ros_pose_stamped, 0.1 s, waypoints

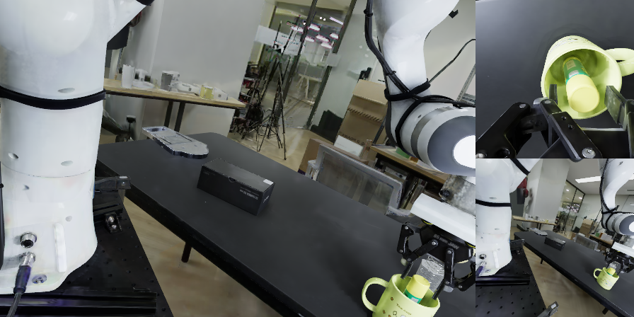R 580 -289 112, 1 0 -100, -22 98 0, 50. Camera -47 -442 430, 59 73 -34, 81 -52 27
pose: {position: {x: 0.5803, y: -0.2893, z: 0.1122}, orientation: {x: -0.110, y: 0.994, z: -0.001, w: 0.007}}
gripper: {position: 0.0499}

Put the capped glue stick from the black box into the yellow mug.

pose: {position: {x: 0.5764, y: -0.2891, z: 0.1788}, orientation: {x: -0.109, y: 0.994, z: 0.000, w: -0.001}}
gripper: {position: 0.0842}
